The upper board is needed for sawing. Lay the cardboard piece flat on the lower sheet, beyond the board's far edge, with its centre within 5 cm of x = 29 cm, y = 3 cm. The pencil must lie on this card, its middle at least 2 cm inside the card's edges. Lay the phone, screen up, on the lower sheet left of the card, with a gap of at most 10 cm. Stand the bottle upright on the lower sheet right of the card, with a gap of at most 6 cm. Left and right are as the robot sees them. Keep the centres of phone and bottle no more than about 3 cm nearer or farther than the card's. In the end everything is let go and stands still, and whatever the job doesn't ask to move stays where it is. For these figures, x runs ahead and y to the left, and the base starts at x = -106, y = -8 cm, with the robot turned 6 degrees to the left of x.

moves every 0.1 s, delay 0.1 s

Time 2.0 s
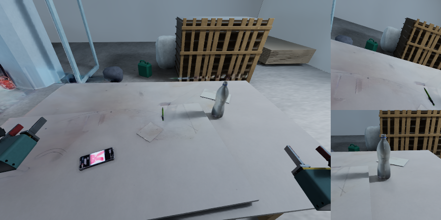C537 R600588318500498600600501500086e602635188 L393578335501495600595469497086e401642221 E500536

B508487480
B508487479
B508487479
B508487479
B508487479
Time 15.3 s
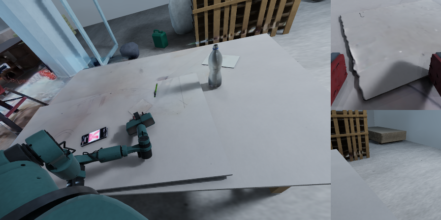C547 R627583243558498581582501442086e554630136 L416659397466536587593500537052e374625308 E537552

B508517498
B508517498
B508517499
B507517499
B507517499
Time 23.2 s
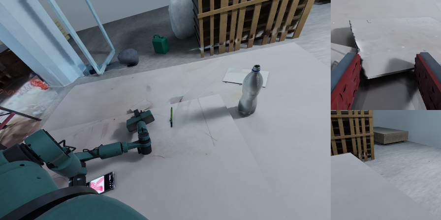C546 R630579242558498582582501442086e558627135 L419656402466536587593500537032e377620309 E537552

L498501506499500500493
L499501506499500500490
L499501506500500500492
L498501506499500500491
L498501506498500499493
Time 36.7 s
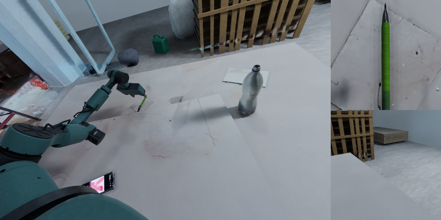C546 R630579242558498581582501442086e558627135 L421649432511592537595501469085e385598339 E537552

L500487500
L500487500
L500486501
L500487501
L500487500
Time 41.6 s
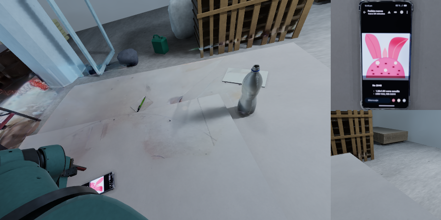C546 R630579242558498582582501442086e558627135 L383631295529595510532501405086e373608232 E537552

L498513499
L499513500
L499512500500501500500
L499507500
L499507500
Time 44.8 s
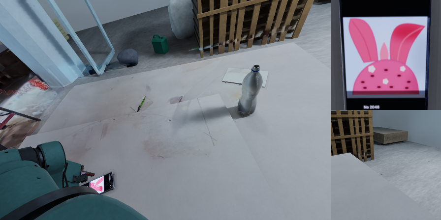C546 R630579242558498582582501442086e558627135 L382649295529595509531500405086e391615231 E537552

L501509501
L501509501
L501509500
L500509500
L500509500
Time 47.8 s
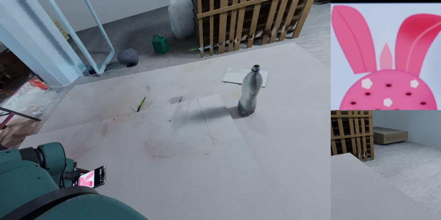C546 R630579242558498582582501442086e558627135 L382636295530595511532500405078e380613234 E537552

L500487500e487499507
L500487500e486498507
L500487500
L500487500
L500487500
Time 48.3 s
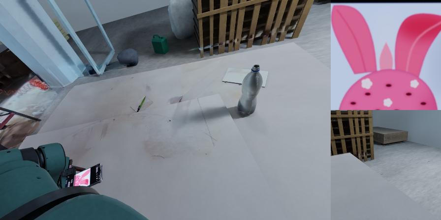C546 R630579242558498582582501442086e558627135 L383630295530595511532500405078e374611236 E537552

L499492500
L499498499
hold
hold
L500500503500499499490e498501503
L500502512500496497490e497504508
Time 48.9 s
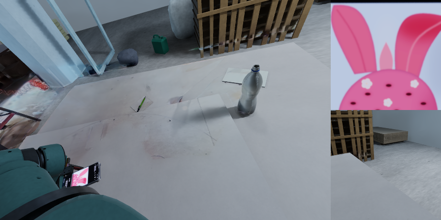C546 R630579242558498582582501442086e558627135 L382627295530595511532501405078e370610237 E537552

L501505524501493494490e497508516
L502507536501490491490e497512524
L503510547500487488490e496514532
L504513557498485487490e496515540
L506515565496484486490e497515547
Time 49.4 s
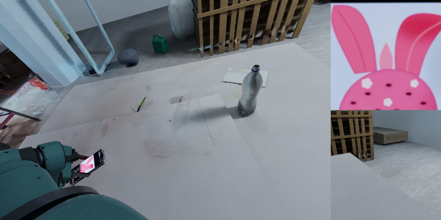C546 R630579242558498582582501442086e558627135 L383631312542589516549493413078e369614249 E537552

L509517573494483487490e498514553
L512519578492482488490e499511559
L515519582491483491490e501507562
L517520583489483494490e502502565
L517519584488482498490e503496567
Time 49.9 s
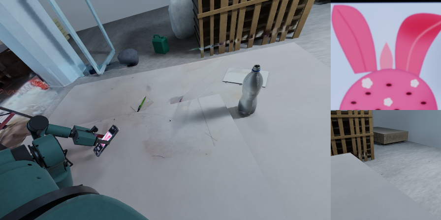C546 R630579242558498582582501442086e558627135 L389642352553582519571469437078e368619278 E537552

L515517582489482502490e504490566
L512513580491483505490e505485564
L507510576492483509490e505480561
L500505572495483512490e505475557
L492500567498483513490e504473550
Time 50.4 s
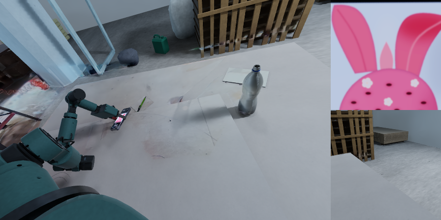C546 R630579242558498581582501442086e558627135 L395651393539590519590467471078e370613310 E537552

L485494561500483514490e503471544
L479490554501484514490e503471539
L476487547503486514490e502472532
L476484540504488512490e501475526
L478484532504490510490e501479520
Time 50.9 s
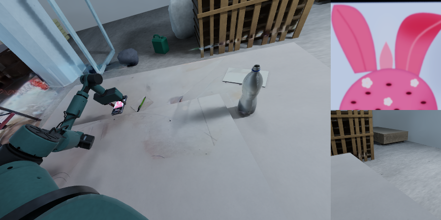C546 R630579242558498581582501442086e558627135 L385648421509596527600491500078e372599331 E537552

L483487523503493507490e501484514
L490492512502496504490e500491508
L496497505e500497503
hold
hold
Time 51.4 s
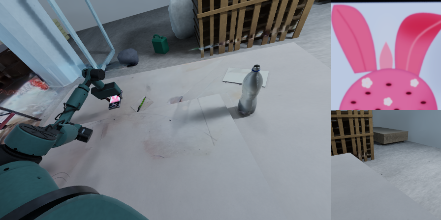C546 R630579242558498581582501442086e558627135 L379644429498595530600500509078e372593336 E537552

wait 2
L501505500
L500511500
L500514499
L500514499
L500514499
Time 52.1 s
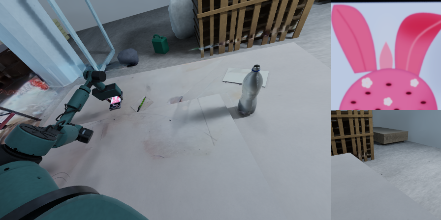C546 R630579242558498581582501442086e558627135 L379647429497595531600500509078e372594336 E537552

L500513500
L500513500
L500513500
L500514500
L500514499
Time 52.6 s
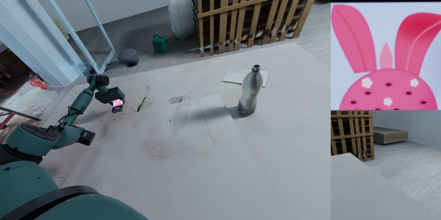C546 R630579242558498581582501442086e558627135 L379654429498595531600499509078e373597334 E537552

L500513499
L500513500
L500513500
L500514500
L500512500
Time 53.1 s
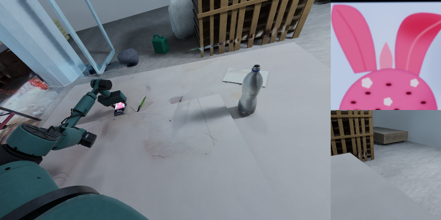C546 R630579242558498581582501442086e558627135 L379661429498595531600499509078e375599334 E537552

L500509500
L500507500
L500506500
L500503500500501501514
L499501500500501501509
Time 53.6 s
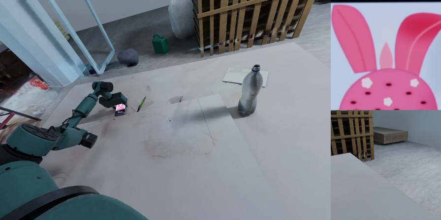C546 R630579242558498581582501442086e558627135 L379665430497595531600500509078e375599333 E537552

L500500499500500500506
hold
hold
hold
L500496500
L500491500
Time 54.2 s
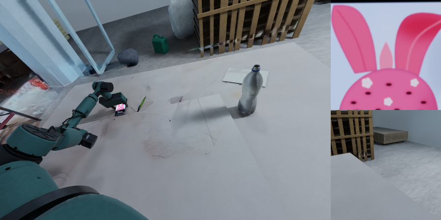C546 R630579242558498581582501442086e558627135 L379665430497595532600500508087e375599333 E537552

L500488500
L500488500
L500488500
L500488500
L500488500
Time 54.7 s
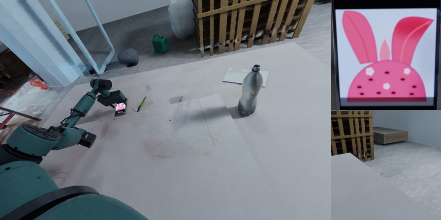C546 R630579242558498581582501442086e558627135 L379659429497595531600501508087e374598334 E537552

L500488500
L500488500
L500488500
L500493500
hold
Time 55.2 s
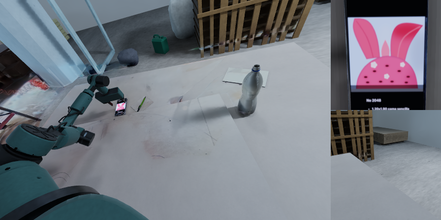C546 R630579242558498581582501442086e558627135 L379654429497595531600501508087e373597334 E537552

hold
hold
L511503502500502500500e504501502
L541510507502509498500e515507503
L584514511505517496500e529514505
L629513511508525493500e544519506
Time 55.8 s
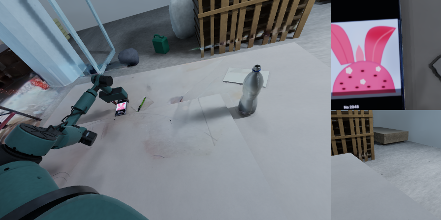C546 R630579242558498582582501442086e558627135 L390656431501594533600499500087e378598335 E537552

L668501505512532490500e558519507
L608495501508519493500e537510504
L622482492510521492500e543507504
L684456476517533487500e565506504
L631465478512523490500e546503502
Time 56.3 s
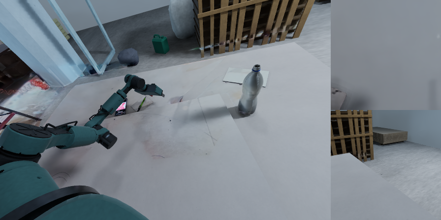C546 R630579242558498581581501442086e557627135 L463653430533584543588490453087e401605337 E537552

L627449466514523489500e547498501
L668418438520532484500e564494498
L615438452513521487500e544494498
L594436447513518488500e539492497
L608417426517523486500e547488494
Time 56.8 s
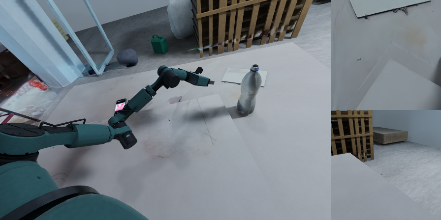C547 R629583243557498582582501443086e558631135 L529626407569560540556491418087e426607335 E537552

L571441448511515490500e532490496
L545457460508510492500e522492496
L536464465507509494500e518494496
L520479480504505496500e510496498
L503496497
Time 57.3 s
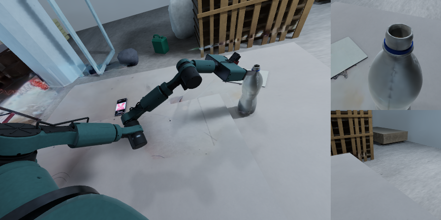C546 R630579242558498581581501442086e558627135 L564594382586541529532499405087e442600335 E537552

hold
hold
hold
hold
L505503500500500501474
L510506500500500501474
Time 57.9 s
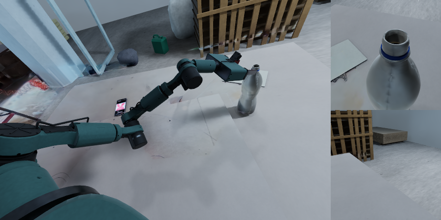C547 R630583243557498582582501443086e558630134 L562599382586541531534500406080e441603333 E537552

L511506501500500500487
L511505500
L512506500
L512506500
L511505501e513499492
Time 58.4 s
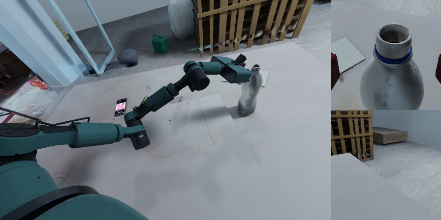C546 R630579242558498581581501442086e558627135 L570599383586542530533500406062e446598333 E537552

L511505503e514498492
L512504503
L512504503
L510503503
L508503503
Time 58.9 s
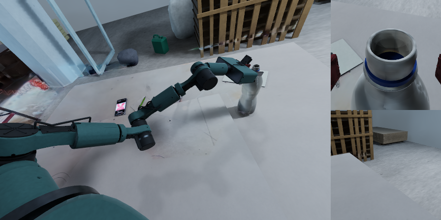C546 R630579242558498581581501442086e558627135 L576602384586542530533500406062e452596331 E537552

L505501502499501500460
L502500500499501500460e505499496
L500499500500500500460e504502495
L500500500500500500470
L500500500500500500472
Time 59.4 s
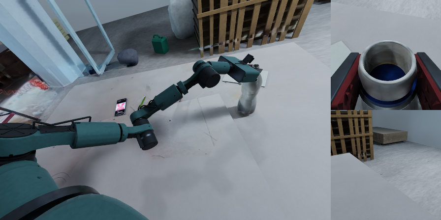C546 R630579242558498581581501442086e558627135 L578602385586541529532500405029e454595330 E537552

L500500500500500500472
L500500500500500500472
L500494500
L500489500
L500487501
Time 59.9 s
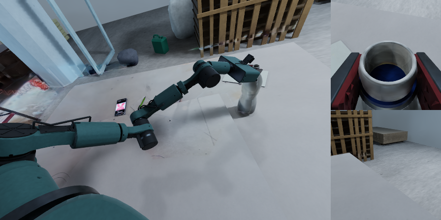C546 R630579242558498581581501442086e558627135 L578602385586542529532500405028e454595330 E537552

L500486501500500500473
L500485500500500499475e506497497
L501484500500500499475e507497496
L501485500500500500475
L500485500
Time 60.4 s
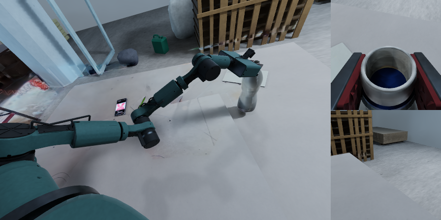C546 R630579242558498581581501442086e558627135 L577596385586543529532499405025e456593330 E537552

L500485500
L501485500
L501485500e507496496
L501484500e508496495
L501485500
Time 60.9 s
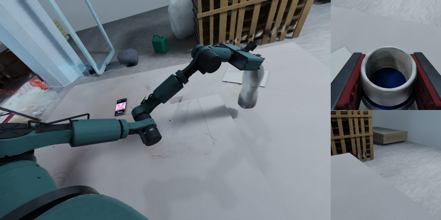C546 R630579242558498581581501442086e558627135 L577589385585543529532499405025e458589331 E537552

L500484500
L500485500
L501485500
L501485501
L500484500e507494497
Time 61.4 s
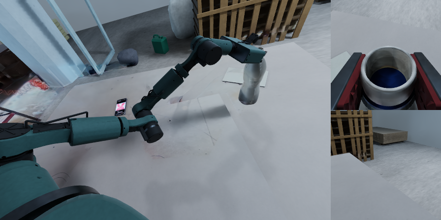C546 R630579242558498581581501442086e558627135 L578582385585543529532500405025e460586331 E537552

L500490500e506498495
L501496500
hold
hold
hold
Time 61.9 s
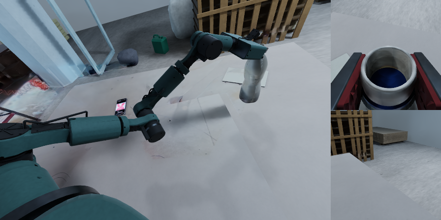C546 R630579242558498581581501442086e558627135 L578579385586543529532499405025e461586331 E537552

hold
L493502507500498500490e496504501
L472509526498493500490e485511507
L444518548496486500490e469520513
L414525566495480502490e453526518
L391526572495476502490e440528519
L374521569497474502490e429527517
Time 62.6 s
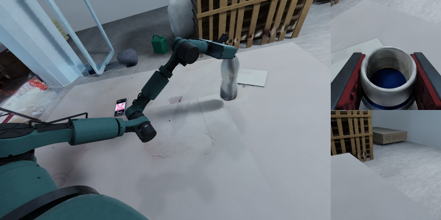C547 R630583243557498582582501443086e558630134 L548589406576546546554494416025e445597334 E537552

L364512559499473502490e423522513
L364501545501474503490e421515509
L374491530503476502490e424507505
L391483516505479502490e431501501
L413479505506483502490e442496499
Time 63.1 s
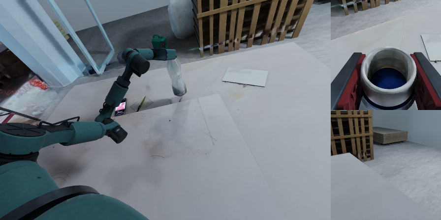C546 R630579242558498581582501442086e558627135 L484585431548546575585496448025e410601341 E537552

L438481500505488502490e457494499
L465488499503494501490e475495499
L487496499e490498499
L498500500
hold
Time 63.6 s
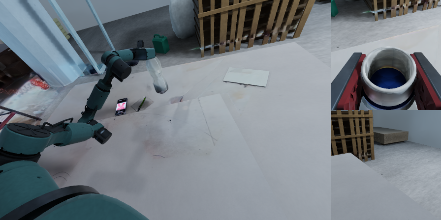C546 R630579242558498581581501442086e558627135 L462578432535542583592500461025e393600341 E537552

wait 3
L500505500
L500511500
L500514500
L501515501
L501514501
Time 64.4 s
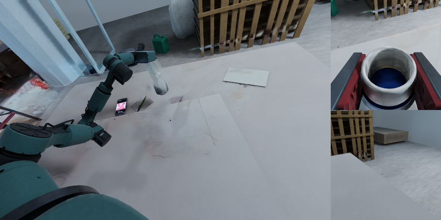C546 R630579242558498581581501442086e558627135 L462582432535542584592501461025e392602339 E537552

L500514500500499500490
L500514500
L500514500
L500514500
L500514500
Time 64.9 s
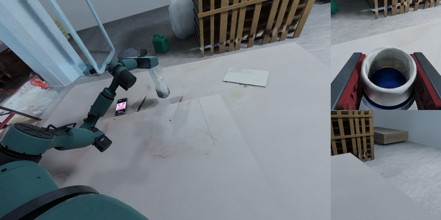C546 R630579242558498581581501442086e558627135 L462589432535542584592500462025e392606336 E537552

L500514500
L500514500
L500514500
L500514500
L500514500
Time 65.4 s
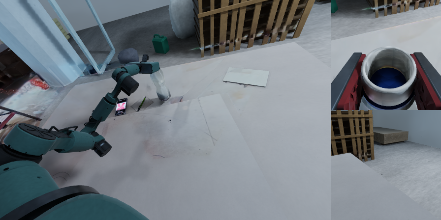C546 R630579242558498581581501442086e558627135 L462596432535542584592500462025e391609332 E537552

L500513500
L500508500
L500506500
L500508500
L501508500
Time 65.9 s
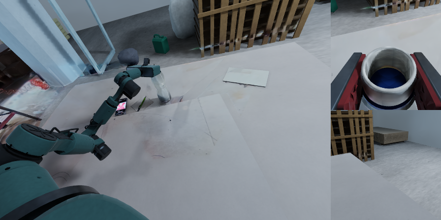C546 R630579242558498581581501442086e558627135 L462601432535542584592500462025e391611330 E537552

L500506500
L500504500500500501540
L501503500500500501540
L500502500500500500536
L500501499499500500518
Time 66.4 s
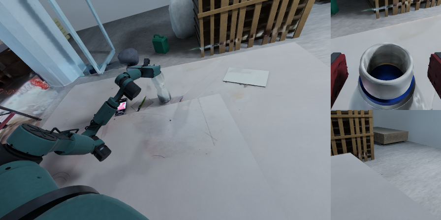C546 R630579242558498581581501442086e558627135 L462601433535540585592501462059e391611329 E537552

L501502499
hold
hold
hold
L498497496500500500517
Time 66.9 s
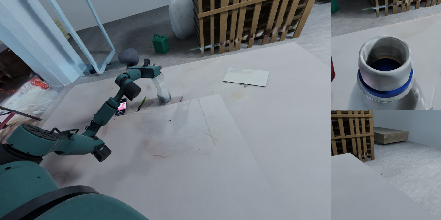C546 R630579242558498581581501442086e558627135 L462602432534541584592501462069e391612329 E537552

L497493492500500500517
L497492491500500500506
L497492491
L497493491
L497492491
